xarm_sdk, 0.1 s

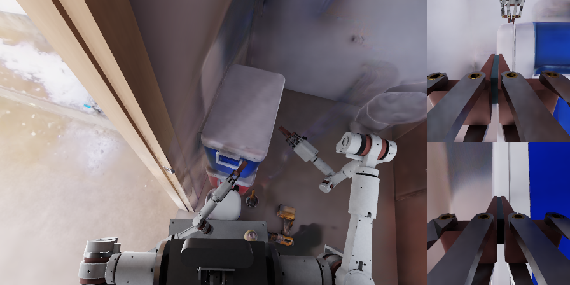R 598 -308 785, 73 68 9, 3 9 -100, 0. L 407 -114 793, 76 -63 15, 15 -5 -99, 0. Camera 41 -2 1716, 46 3 -89, 2 -100 -2
right.set_servo_cartesian([597.9, -307.7, 784.7, -85.1, 2.8, -47.0])
right.set_gripper_position(0)
left.set_servo_cartesian([407.0, -113.9, 792.7, -81.6, 3.1, -129.2])
left.set_gripper_position(0)

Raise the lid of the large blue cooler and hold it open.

right.set_servo_cartesian([598.4, -306.9, 786.8, -84.9, 2.7, -47.0])
left.set_servo_cartesian([404.5, -117.9, 797.3, -82.5, 3.2, -128.9])
